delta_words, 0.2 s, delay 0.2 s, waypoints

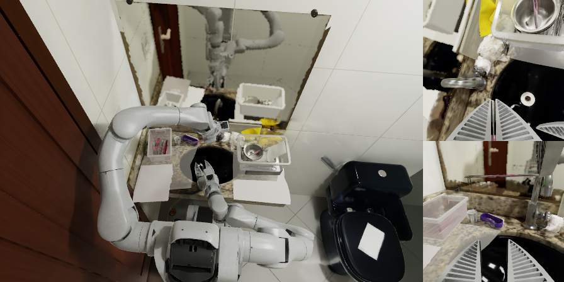R -26 1202 660, -27 37 89, 96 0 29, 41. L 35 1092 756, 15 90 40, 22 36 -90, 3. Camera 1303, 2 83 56, 100 -2 0

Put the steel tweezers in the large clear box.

R away 1 tipaway 0 close 1 L right 113 up 16 near 24 tipaway 2 cw 19 tipleft 1 close 3
